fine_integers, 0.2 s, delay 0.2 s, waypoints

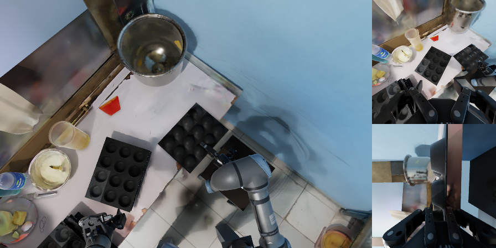R 604 -166 23, 82 57 0, 0 0 -100, 29. L 374 291 421, 47 1 -88, 2 -100 0, 88. Camera 419 -29 1478, 22 -5 -98, -22 -97 0
60450,-16613,2331,-14396,7485,-7514,2895,37424,29085,42114,-30417,-260,-7637,8758

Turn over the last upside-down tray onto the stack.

60450,-16613,9331,-15344,6017,-9132,26,37424,29086,42117,-30416,-260,-7638,8760
